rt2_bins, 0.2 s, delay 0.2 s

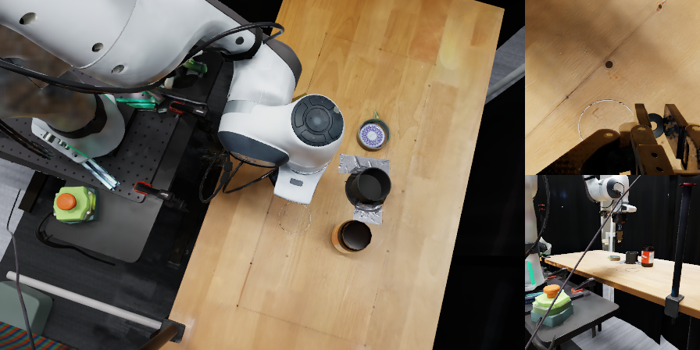R 492 49 136, 0 2 -100, 66 75 1, 18. Camera 492 -150 949, -8 20 -98, 93 37 0

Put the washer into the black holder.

0 144 135 128 128 128 129 255
